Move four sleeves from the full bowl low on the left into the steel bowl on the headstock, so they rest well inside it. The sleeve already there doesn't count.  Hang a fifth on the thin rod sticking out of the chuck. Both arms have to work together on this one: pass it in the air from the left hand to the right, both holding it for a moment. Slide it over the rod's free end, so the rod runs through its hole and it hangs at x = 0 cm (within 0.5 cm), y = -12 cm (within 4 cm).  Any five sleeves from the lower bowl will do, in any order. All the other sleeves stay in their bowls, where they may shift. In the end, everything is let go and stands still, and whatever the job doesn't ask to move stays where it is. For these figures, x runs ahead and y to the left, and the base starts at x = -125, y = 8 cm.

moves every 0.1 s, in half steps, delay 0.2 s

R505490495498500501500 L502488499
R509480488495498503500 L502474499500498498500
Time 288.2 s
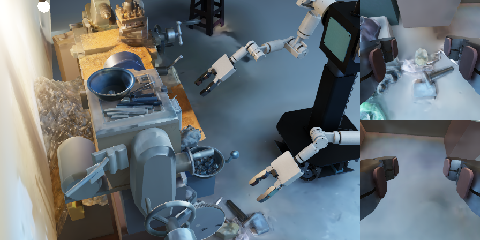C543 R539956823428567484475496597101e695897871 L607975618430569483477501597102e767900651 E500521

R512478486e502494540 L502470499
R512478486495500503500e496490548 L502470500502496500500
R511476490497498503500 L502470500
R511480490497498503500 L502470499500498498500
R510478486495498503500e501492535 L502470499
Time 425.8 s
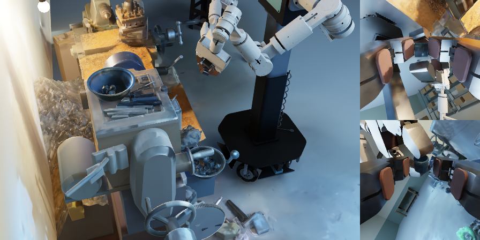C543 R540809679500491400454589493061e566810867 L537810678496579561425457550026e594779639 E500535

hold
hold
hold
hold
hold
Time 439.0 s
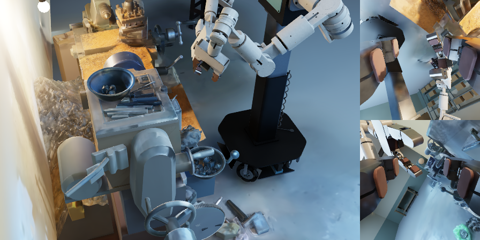C543 R533811690500492400454589493101e562806876 L535807668497579562425458550101e594773630 E510562

R496500503 L496498494
R498502504 L498498495
R498502504 L500498496
R498500504 L498498495
R498500504 L498498495
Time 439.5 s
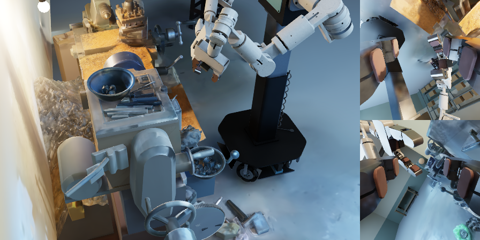C543 R533811691500492400454589493101e562805877 L535807667497579562425458550101e593772629 E510562

L498498495
R498502504 L500500496
L500500496
R498500504 L498498495
R498500504 L498498495
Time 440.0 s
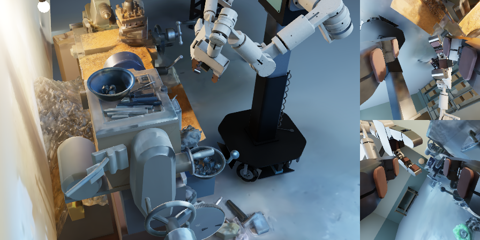C543 R532811692500492400454589493101e562805877 L535807666497579562425458550101e593771628 E510562

R498500504 L498498495
hold
hold
hold
hold
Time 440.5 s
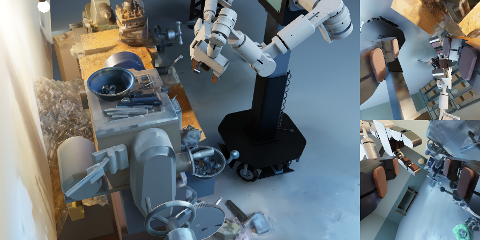C543 R532811692500492400454589493101e562805878 L534806665497579562425458550101e594772628 E510562

hold
L500512500e503508504
L501546498496496496500e509526509
L505594498493492492500e520552519
L515638496489490490500e534578530
L529672496485488486500e548594539
L546694498481490484500e562602546
L566714497478490485500e579610557
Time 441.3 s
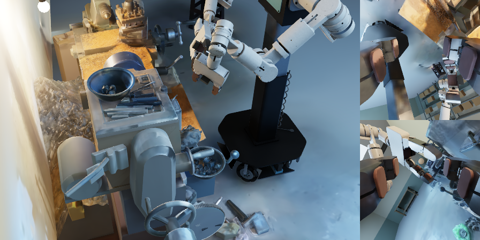C543 R532811692500492400454589493101e562805878 L536834663498584555418467547101e602786634 E510562

L591720496477492484500e597612566
L614714496477494484500e610604570
L631700498476496486500e623594576
L646680498475498488500e631580578
L650652494477502488500e630562575
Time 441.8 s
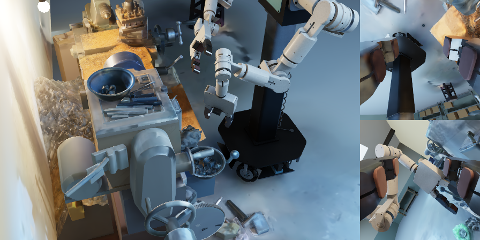C543 R532811692499492400454589493101e562805878 L560889659506594534412489546101e626811650 E510562

L647626497478504489500e625544573
L640602500480504490500e620530568
L626576498484504492500e605518558
L607554499487504494500e589508551
L580534501491504496500e565502536
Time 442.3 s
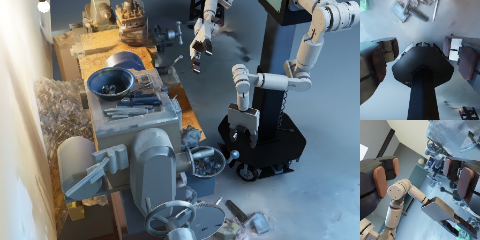C543 R532811692499492400454589493101e562805878 L593919657514598515413505549101e653823666 E510562

L547518501495502497500e537500520
L517508502e514500507
L504502502
hold
hold
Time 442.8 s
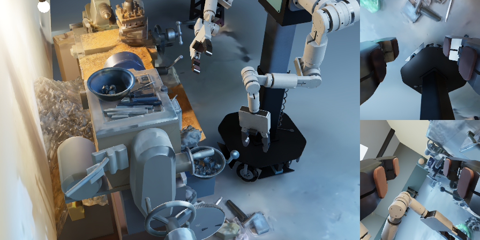C543 R532811692500492400454589493101e562805878 L607926657517598509414510550101e666824673 E510562

hold
B499498494
B499495488
B498493483
B498491480
B497491478
B497490477
B497490477
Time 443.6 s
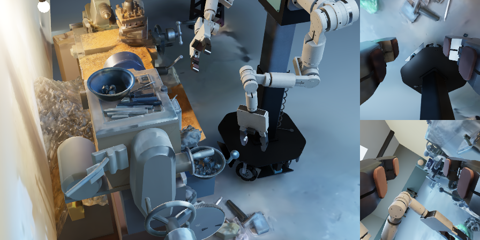C543 R530811696497492400454589494101e564805881 L605926659517598509415510552101e664824674 E510562

B497490477
B497490476
B497491477
B497491476
B497491476
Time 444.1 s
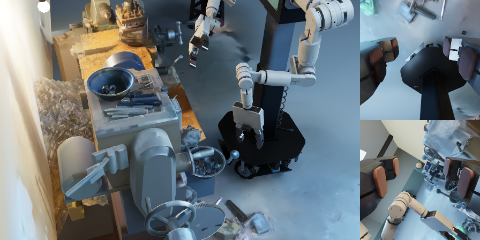C543 R527811705493492401454589496101e570805888 L600926664518598508418510556101e660824676 E510562

B497490476
B497490476
B497490476
B497490476
B497490476
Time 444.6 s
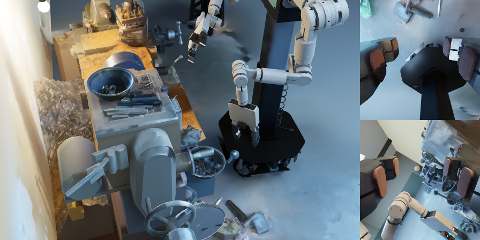C543 R524811713488492401454589499101e576805894 L595926670518598507421510560101e656824678 E510562

B497491477
B498491477
B498491477
B498490477
B497490476
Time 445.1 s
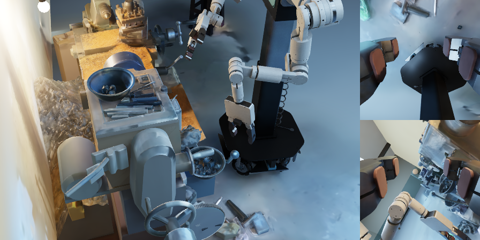C543 R522811722483492402454589501101e582805900 L591926675518598506424510564101e652824681 E510562

B497490476
B497490476
B497490476
B497490476
B497491476
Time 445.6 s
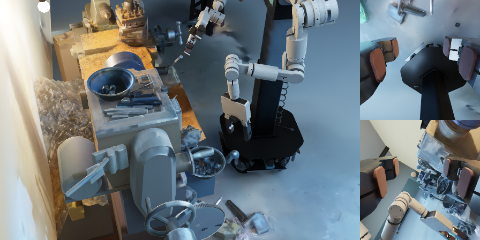C543 R520811731478492403454589503101e589805906 L586926680518598505427510567101e648824683 E510562

B497491476
B497491476
B497490477
B498490477
B498490477
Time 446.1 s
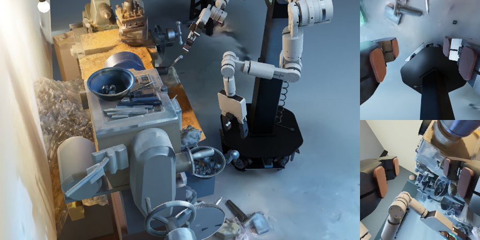C543 R519811740474492404454589505101e596805911 L583926686519598504430510571101e644824686 E510562

B498490476
B497490476
B497490476
B497490476
B497490476
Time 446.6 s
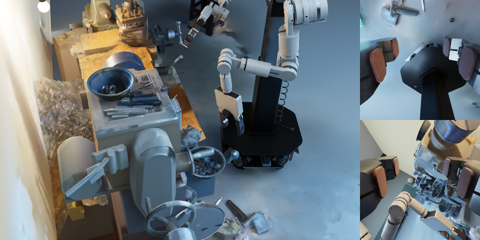C543 R518811749469492405454589507101e603805916 L579926692519598503434510574101e640824689 E510562

B497491476
B497491477
B498491477
B498490477
B498490476
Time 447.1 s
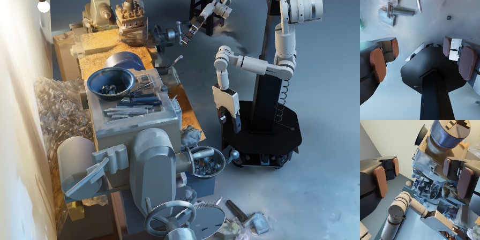C543 R517811759464492407455589510101e612805921 L575926699519598502438510578101e636824692 E510562

B497490476
B497490476
B497490476
B497490476
B498490477
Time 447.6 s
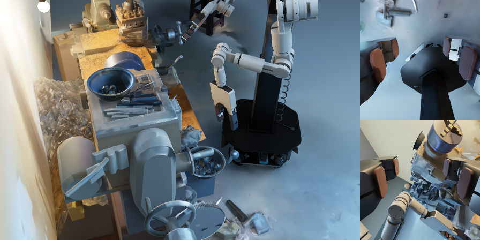C543 R517811768459492409455589512101e619805926 L572926705519598501442510581101e633824696 E510562

B498490477
B498490476
B498490476
B497490476
B497490476
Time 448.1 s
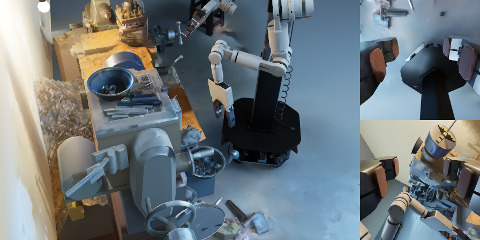C543 R517811776455492411456589514101e626805929 L570926711519598501445510583101e630824699 E510562

B497490476
B498491477
B498491477
B498491476
B498490476
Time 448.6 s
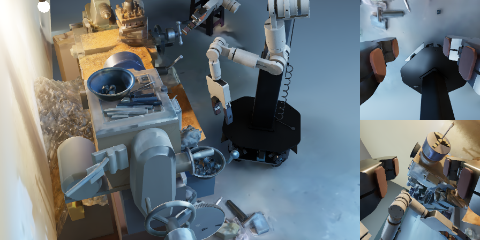C543 R518811786451492413457589516101e636805933 L567926718519598500450510586101e627824703 E510562

B497490476
B497490476
B497490477
B498490477
B498490477
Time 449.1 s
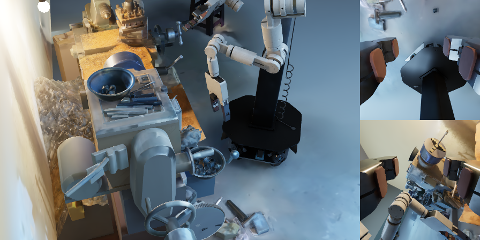C543 R520811794447492416458589518101e643805936 L565926724519598499454510588101e624824706 E510562

B498490476
B498490476
B498490476
B498490476
B498490476
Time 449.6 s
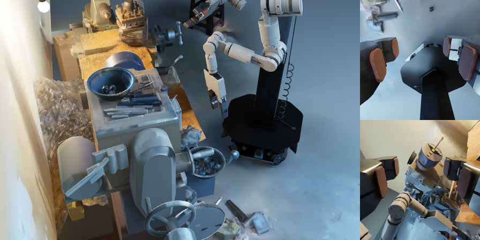C543 R521811803443492418458589520101e651805938 L563926731519598498458510590101e621824710 E510562

B498491477
B498491477
B498491477
B498490476
B498490476
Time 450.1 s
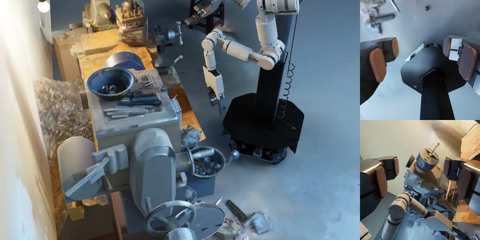C543 R523811811439492421460589522101e660805941 L562926738519598497462510592101e619824714 E510562

B497490476
B497490476
B498492482
B499495488
B500497493
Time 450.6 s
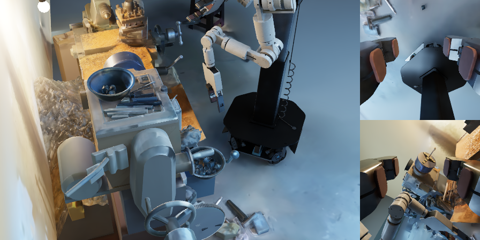C543 R526811820435492424461589524101e668805942 L561926744519598496467510594101e616824718 E510562

hold
hold
hold
hold
hold
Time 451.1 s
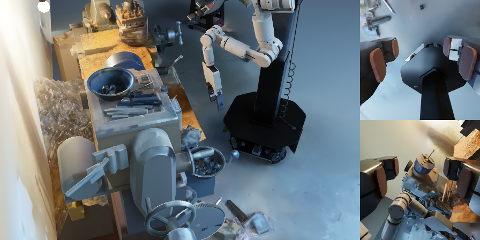C543 R526811822434492425461589525101e671805943 L560926746519598496468510594101e616824719 E510562

R498502499 L499512498499498502500
R494500500 L500524500
R493498498 L504528499499498502500e502504468
R493500498 L503528497499496504500e502504460
R493500498 L502528493499498504500
R495498497 L503516495
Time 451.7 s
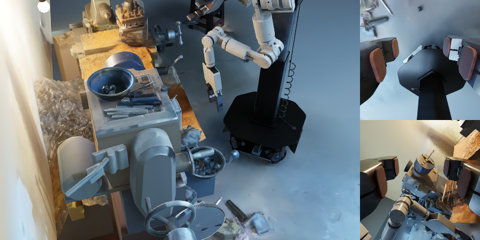C543 R525811822434492425461589525101e670805942 L560931748516599496466509594101e616824716 E510562

R497498497 L504516499499498502500
R496500499 L500524500e499502473
R496500499 L504528499499498502500e495502466
R495500497 L500528494497498505500
R495500497 L503528497499498504500
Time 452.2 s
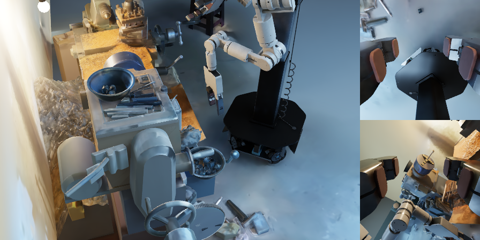C543 R524811822434492425461589525101e669805942 L560936748513599496464509593101e617824712 E510562

R493500498 L503528497499496504500
R493498498 L503528497
L504520499499498502500e494500479
R498500499 L502520499e493500475
R496500499 L501526496499500504500
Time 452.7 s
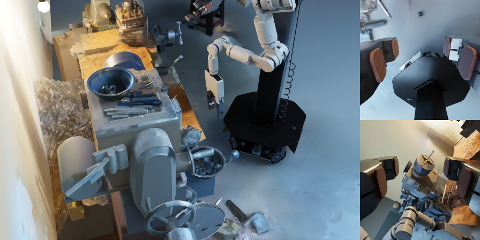C543 R523811821434492425461589525101e668805941 L560943747510599495461509592101e619824709 E510562

R496500499 L501528496499496504500
R495498497 L505528497
R495498497 L502528499499498504500
R495500497 L502528499497496505500
R495500497 L506528498499496502500e496500485
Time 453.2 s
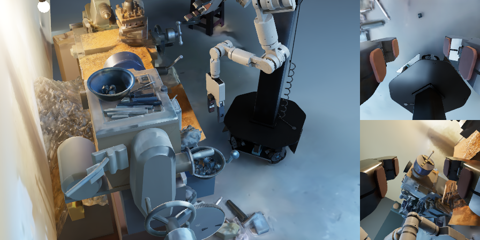C543 R522811821434492425461589525101e667805941 L560950747506600494459508591101e619824706 E510562

L502518499e491500480
R496498499 L501518496499500502500
R496500499 L501524498499498504500
R495500497 L504528499499498504500
R495500497 L503528497499498504500
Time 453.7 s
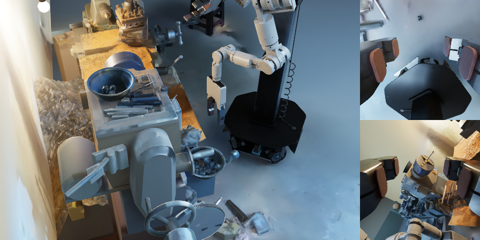C543 R521811821434492425461589525101e666804940 L560957747503600494456507589101e620824704 E510562

R496498499 L501528498499496504500e494500491
R496500499 L503528497e492500492
R493500498 L501528496499498502500
R495500497 L500518500
R498498499 L502518499499498502500
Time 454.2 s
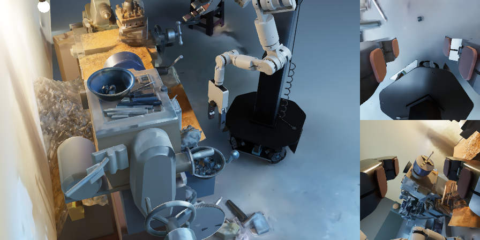C543 R519811820434492425461589525101e664804940 L561964747500600493453506588101e620824703 E510562

R496498499 L500524500499498504500
R495500497 L502528499499498504500
R495500497 L502528499499496504500e491500496
R496500499 L504528499e488502495
R496498499 L502526499499498504500
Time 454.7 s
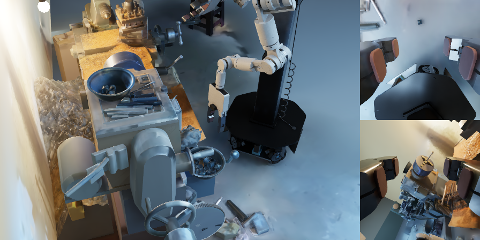C543 R518811820434492425461589525101e663804939 L561970746496600492451505587101e620824704 E510562

R495500497 L499528498497498505500
R496498499 L504520499
R496498499 L502518499499498502500
R495500497 L500524500499496504500e489500499
R495500497 L502528499e487502497
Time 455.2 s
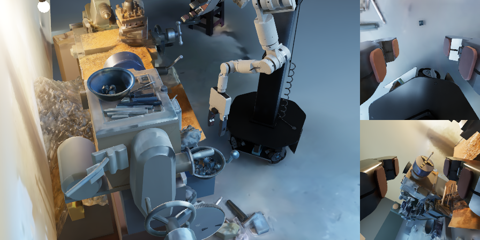C543 R517811820434492425461589525101e662804938 L561977745493599490449505586101e619825706 E510562

R496498499 L500526500499498504500
R495498497 L499526498499496504500
R495500497 L504526499499498502500
R495500497 L500526500499498504500
L500520500e485500500
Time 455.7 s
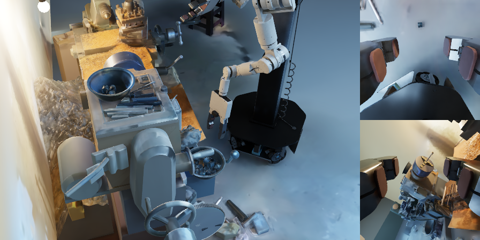C543 R516811819434492425461589525101e661804938 L561985745490599489446503584101e617825707 E510562

R498498499 L501516498499498502500e483502498
L501516502
R498500499 L502518499501500502500
R498500499 L500516500501498502500
R498498499 L501514498
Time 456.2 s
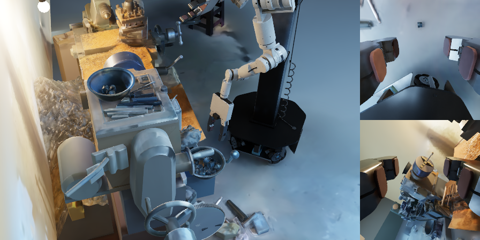C543 R515811819434492425461589525101e660804937 L562989746488599489445502583101e614825709 E510562

R498498499 L500512500499498502500
L498510501
R498500499 L500510500e485500500
L500510500e483500498
L498508499499500502500
